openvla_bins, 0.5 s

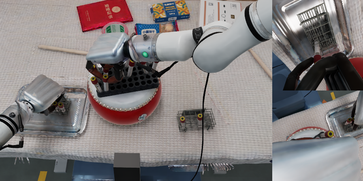R -81 -30 618, -20 75 63, -91 -38 17, 14, tips -12 96 117, -29 110 147, -27 73 82, -42 76 72, -57 80 60. L -253 44 732, 16 46 88, 44 -83 35, 15, tips 7 100 117, 28 116 144, 27 80 87, 42 86 73, 58 86 61. Camera 722, -2 -51 -86

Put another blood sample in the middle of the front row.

128 128 128 128 128 128 85 127 126 132 128 134 130 128 128 128 128 128 128 128 128 128 128 123 120 123 132 127 0 128 128 128 128 128 128 128 128 128 128 128 128 128 128 128
